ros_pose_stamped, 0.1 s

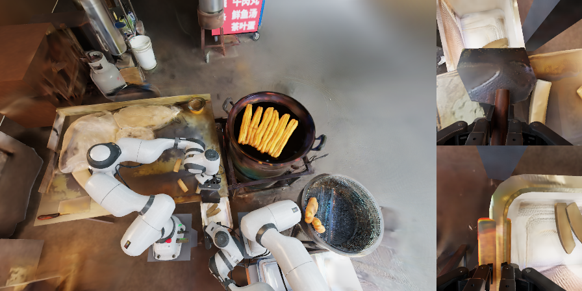R -22 -43 24, 13 2 -99, 98 12 13, 12. L 243 17 176, -15 8 -99, 8 99 7, 20. Camera -80 -31 1335, 46 -1 -89, -3 -100 0
right_pose: {position: {x: -0.0218, y: -0.0426, z: 0.0244}, orientation: {x: 0.661, y: 0.748, z: 0.049, w: 0.042}}
right_gripper: {position: 0.0116}
left_pose: {position: {x: 0.2434, y: 0.0174, z: 0.1758}, orientation: {x: -0.035, y: -0.996, z: -0.037, w: 0.075}}
left_gripper: {position: 0.0199}

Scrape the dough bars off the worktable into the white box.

right_pose: {position: {x: -0.0216, y: -0.0425, z: 0.0246}, orientation: {x: 0.661, y: 0.748, z: 0.050, w: 0.042}}
right_gripper: {position: 0.0000}
left_pose: {position: {x: 0.2262, y: 0.0232, z: 0.1829}, orientation: {x: -0.036, y: -0.998, z: -0.031, w: 0.050}}
left_gripper: {position: 0.0003}
